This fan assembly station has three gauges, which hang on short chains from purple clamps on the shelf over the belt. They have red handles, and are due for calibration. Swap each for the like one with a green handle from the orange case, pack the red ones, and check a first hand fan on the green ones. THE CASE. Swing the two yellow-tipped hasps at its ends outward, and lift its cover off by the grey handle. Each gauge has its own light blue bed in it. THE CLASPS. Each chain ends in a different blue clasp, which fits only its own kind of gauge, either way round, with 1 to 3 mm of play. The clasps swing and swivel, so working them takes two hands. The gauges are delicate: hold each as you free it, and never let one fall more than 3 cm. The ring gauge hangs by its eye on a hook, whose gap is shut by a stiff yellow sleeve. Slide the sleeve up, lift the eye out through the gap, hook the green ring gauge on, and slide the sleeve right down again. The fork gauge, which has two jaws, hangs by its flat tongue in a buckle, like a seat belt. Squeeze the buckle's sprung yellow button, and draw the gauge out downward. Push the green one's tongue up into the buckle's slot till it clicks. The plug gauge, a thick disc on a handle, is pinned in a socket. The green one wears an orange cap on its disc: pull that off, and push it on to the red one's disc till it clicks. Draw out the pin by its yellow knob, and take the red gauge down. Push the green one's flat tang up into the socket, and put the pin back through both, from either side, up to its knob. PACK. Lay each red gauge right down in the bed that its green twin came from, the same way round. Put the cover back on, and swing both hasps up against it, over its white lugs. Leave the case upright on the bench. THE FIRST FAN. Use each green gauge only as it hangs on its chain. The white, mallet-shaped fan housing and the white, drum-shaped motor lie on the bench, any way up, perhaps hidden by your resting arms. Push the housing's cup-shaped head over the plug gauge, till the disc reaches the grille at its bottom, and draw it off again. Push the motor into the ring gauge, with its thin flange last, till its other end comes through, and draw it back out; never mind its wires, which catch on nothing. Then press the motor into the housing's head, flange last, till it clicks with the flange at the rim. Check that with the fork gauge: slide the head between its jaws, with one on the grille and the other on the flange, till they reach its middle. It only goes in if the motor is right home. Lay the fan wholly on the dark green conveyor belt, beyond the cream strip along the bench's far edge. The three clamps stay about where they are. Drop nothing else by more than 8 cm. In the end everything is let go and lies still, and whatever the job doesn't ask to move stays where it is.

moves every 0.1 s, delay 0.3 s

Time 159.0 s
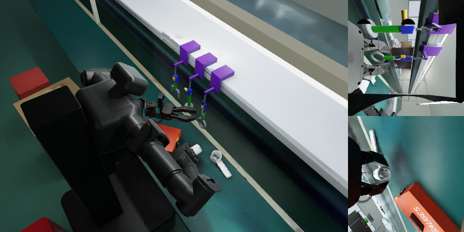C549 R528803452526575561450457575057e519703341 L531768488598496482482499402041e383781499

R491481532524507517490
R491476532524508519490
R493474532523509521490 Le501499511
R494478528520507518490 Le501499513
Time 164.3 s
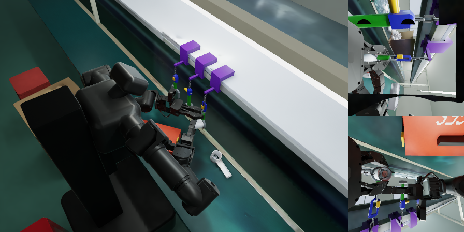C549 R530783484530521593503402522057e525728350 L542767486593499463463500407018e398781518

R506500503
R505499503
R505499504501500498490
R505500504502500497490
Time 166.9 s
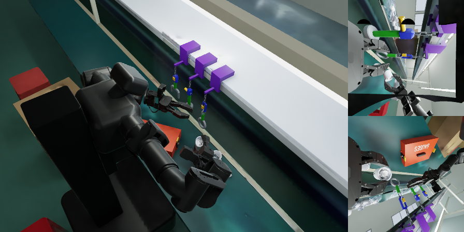C549 R537777449492552585554431547057e515690340 L522769490590509457457492410046e380773526

R533516502484501522490 L461521549511500508500e464460511
R534518504484501521490 L461523550515497506500e462461501
R529517507487501518490 L465518538514497505500
R527513510490501515490 L471514529513497504500
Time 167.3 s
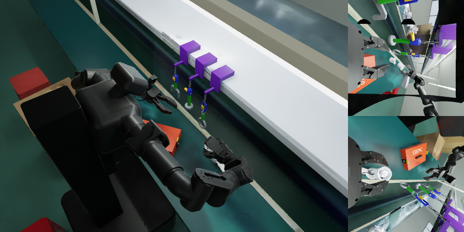C549 R549782446470566569572468562057e522700344 L500773502581527448450486414054e364757537

R516516510495501508490 L484506513507498502500
R507517511 L495501503
R501511504
R500503502
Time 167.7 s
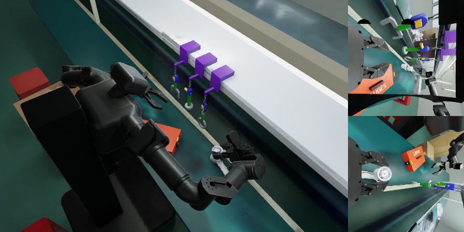C549 R559792447452569555576501565057e529721351 L487780517581542459455500411054e352745535

hold
hold
hold
hold
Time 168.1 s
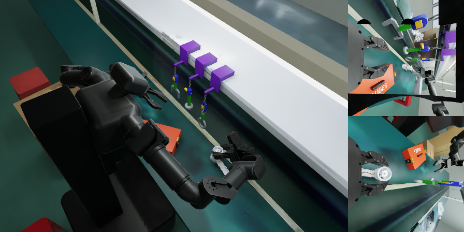C549 R560795448453569555576501564057e529725354 L487780516581542459455500411054e351744534

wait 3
R501501500503500503490
R502503501506499506490
R502506500506500506490
R502506501506500506490
R500504501503500504490
R498503505
R497501504
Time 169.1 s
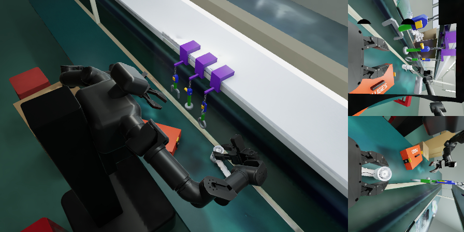C549 R560795448447560560576501566057e530729357 L487780517581542459455500411054e351744534

R496501504
R496501505
R496501504
R499501501504500502490
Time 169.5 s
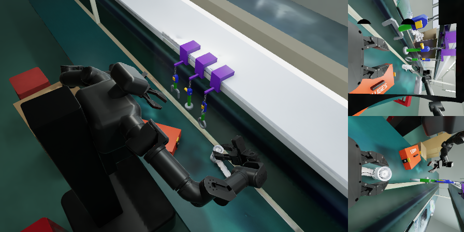C549 R560796450446558561576501565057e530732358 L487780517581542459455500411054e351744534

R500503498508500505490
R501506496508500506490
R502505497508500506490
R502505498505501504490
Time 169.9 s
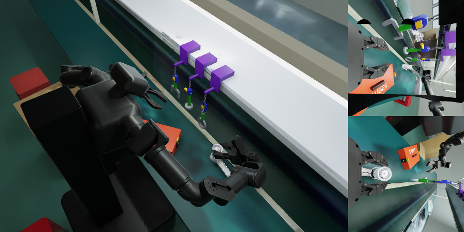C549 R559795451445554563575500566057e530733359 L487780517581542459455500411054e351744534

R501508499
R500507499501500501490
R499507499
R500506501
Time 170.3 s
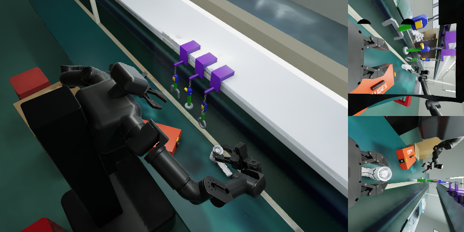C549 R560797450442545568576499566057e529740363 L487780517581542459455500411054e351744534

R499506501
R499505501
R499506500
R499507501
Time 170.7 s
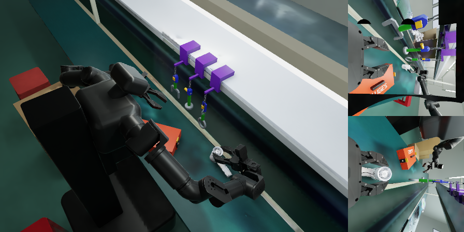C549 R560800450441544568575499566057e529742365 L487780517581542459455500411054e351744534

R498507501
R498505501
R499503500
R499502499
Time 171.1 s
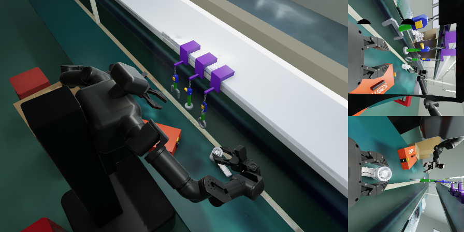C549 R560802450441544568576499566057e529743366 L487780517581542459455500411054e351744534

hold
hold
R499501500500500500514
R500501500500500500511
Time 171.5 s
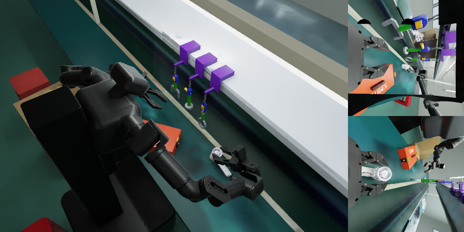C549 R560803450442544568576499566057e529744367 L487780517581542459455500411054e351744534

R500501500500500500509
hold
R499492500499500499500
R499484501497500498500
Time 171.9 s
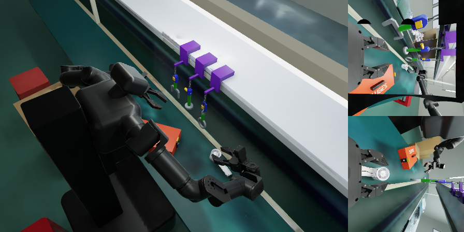C549 R560803450442544568576499566065e529743367 L487780517581542459455500411054e351744534

R499490501491500493492
R497499503486500490492
R496499504485500489485
R496498505485500488488
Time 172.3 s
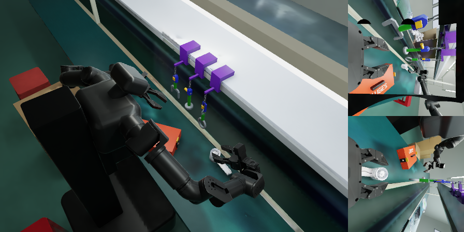C549 R559800451443548567576499565065e529739363 L487780517581542459455500411054e351744534

R496498505487499490485
R497498505489499491490
R499498504494500494494
R499497502
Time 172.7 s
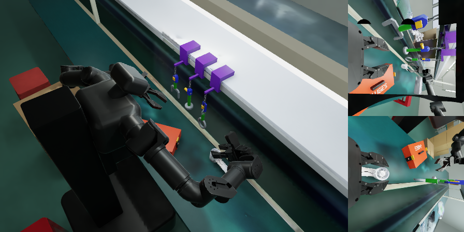C549 R558801453453570554576501564051e530729357 L487780517581542459455500411054e351744534

hold
hold
hold
hold
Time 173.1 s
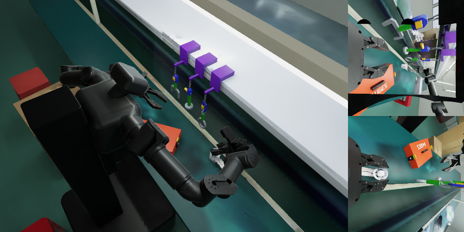C549 R557800454458576549576501565044e531726356 L487780517581542459455500411054e351744534

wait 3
R500504499500499501500
R500508499
R500505500
R499505500
R499508501
R498510501
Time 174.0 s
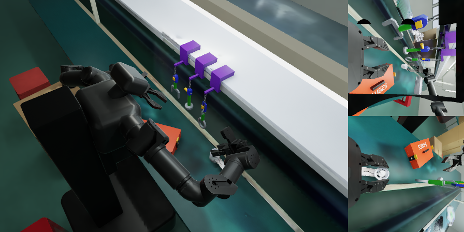C549 R558802453457577548576502565043e531727357 L487780517581542459455500411054e351744534

R498509501
R499510500
R499511500
R499510499
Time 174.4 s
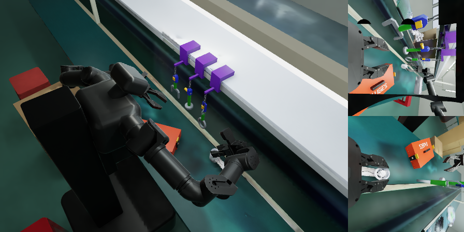C549 R558805453457576548576501565043e531728357 L487780517581542459455500411054e351744534

R500500500500500500500
R500500500
hold
hold
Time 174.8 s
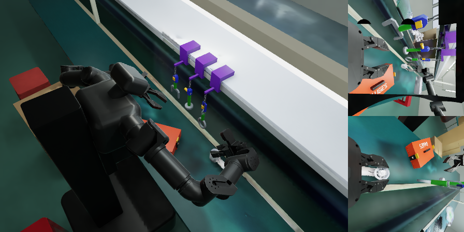C549 R558805454457576549575500566044e531729358 L487780517581542459455500411054e351744534

hold
R503485496
R506468492501500501500
R520477473509505505512
R531498455516509509512
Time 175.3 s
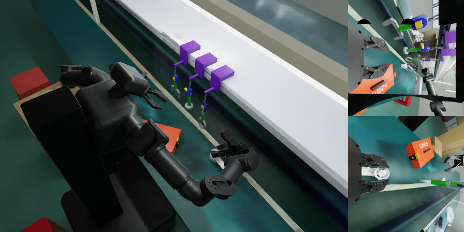C549 R558805454457576549575501566044e531729357 L487780517581542459455500411054e351744534

R529516448512510511509
R522517460510509509500
R512509481506505505500
R505504494
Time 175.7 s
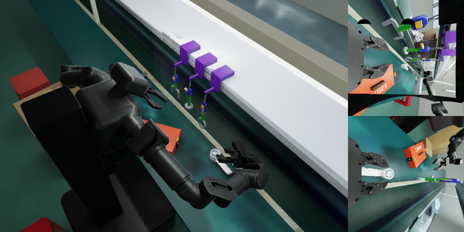C549 R566798442454563562580499560053e529727355 L487780517581542459455500411054e351744534

R501498502
R501498502
R501498502
R501497502
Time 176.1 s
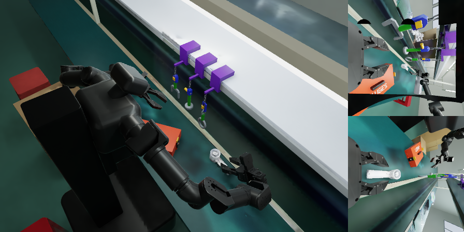C549 R570802434454556569583501555054e528732357 L487780517581542459455500411054e351744534

R500498501
hold
hold
hold
hold
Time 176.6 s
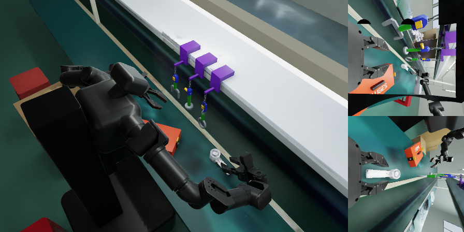C549 R570801434454556569583500555054e528733357 L487780517581542459455500411054e350744532

R497512505499501499500 L485498516498495497506
R494524510 L470496531497490493506
R489527511 L459497546497484493500
R491524510 L454493552496481493500
R494521509 L461494545498484494500
R494520509 L470497536499489496500
R496512506499500499460 L484498519499495498500
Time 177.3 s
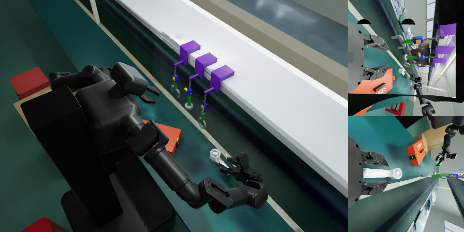C549 R568810438455557569584499555054e528737359 L472775532592529474473500404060e341743514

R499504502499500499460 L495501507
R500500499500500500460
R500501499500500501468
R499489499500500500468
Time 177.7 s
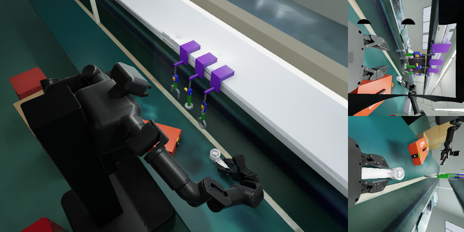C549 R566815441456557569584499555039e528740361 L464774541595526483482499402060e338742503

R499476500500500500468
R488467504498504510490
R476464511496508519490
R462472516495510527490
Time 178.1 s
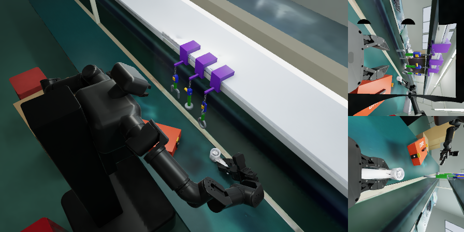C549 R566812441456557569584499554033e528737359 L464774541595526483482499402060e338742503

R456481518494512532490
R452486519493513534490
R454484519493513533490
R451484523491514532490
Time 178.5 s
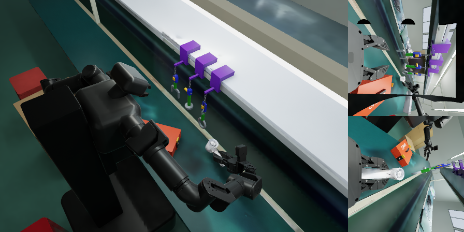C549 R556799447450546573586529541033e527726352 L464774541595526483482499402060e338742503

R449485527489516532490
R446486532485516530490
R446489535482515527490
R447488540481514522490
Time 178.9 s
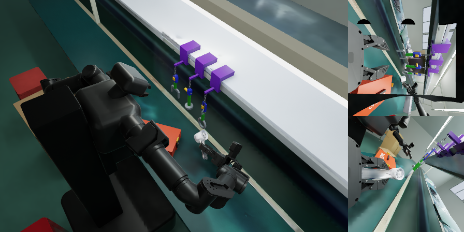C549 R538792457450530581568572515033e526720348 L464774541595526483482499402060e338742503

R451491543479514519490
R455490549481515518490e498537509
R459490554483517517490e494557517
R465492558485522519490
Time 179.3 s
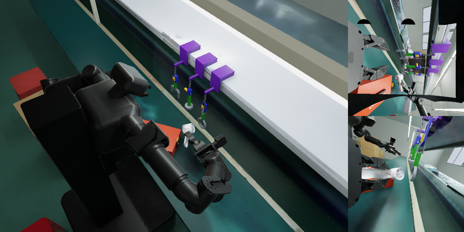C549 R517790472460539583536590476033e526720348 L464774541595526483482499402060e338742503

R468491562488525519490
R474491564493527518490
R478490565496528517490
R481493564497528516490
